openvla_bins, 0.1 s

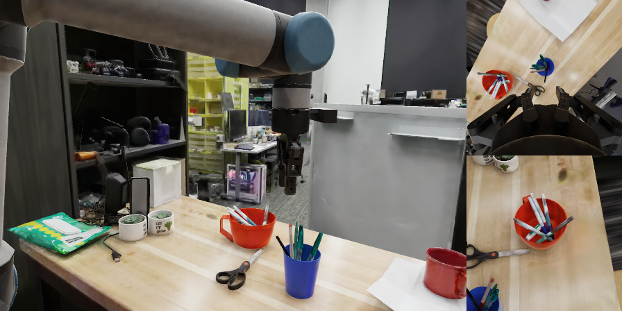R 112 58 639, -2 98 19, 5 19 -98, 50. Camera 426, 2 -98 -19

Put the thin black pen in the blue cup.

done
